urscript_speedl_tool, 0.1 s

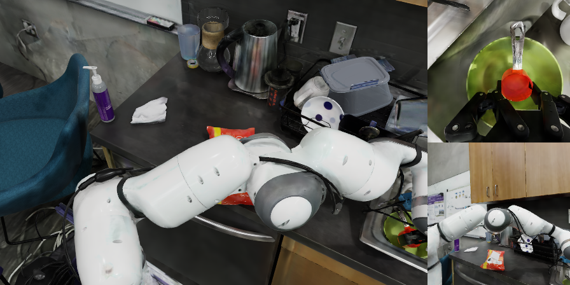R 546 947 504, -6 94 33, 98 -1 19, 53. Camera 1014, 0 74 68, 100 0 0

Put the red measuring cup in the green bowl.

speedl(in_tool([-0.003, -0.001, 0.004, 0.04, 0.01, -0.04]), a=5)
rq_move(220)
